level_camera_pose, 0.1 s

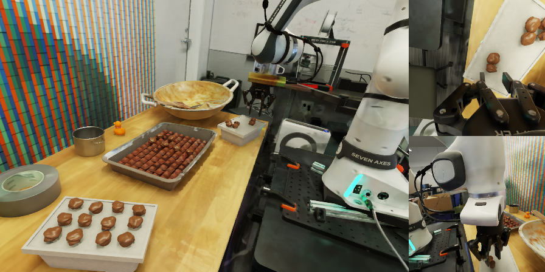R 250 309 910, -1 100 1, -98 -1 19, 34. Camera 417, 5 44 90, 99 -11 0
R563577478499600501402499519034

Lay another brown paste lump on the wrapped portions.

R562584478500600500403500525034
